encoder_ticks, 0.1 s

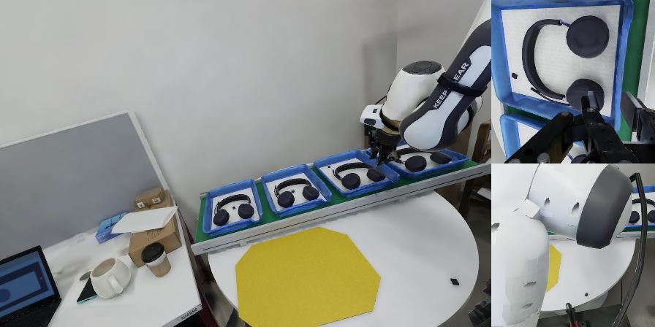R joints -52 34 23 -122 -53 179 -61, 610 -239 200, 45 -9 -89, -87 17 -46, 30. Camera 58 315 599, 90 -17 -40, -28 -93 -24
1458,2434,2306,662,1448,4086,1350,30

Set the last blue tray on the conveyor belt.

1442,2427,2325,642,1461,4061,1329,29
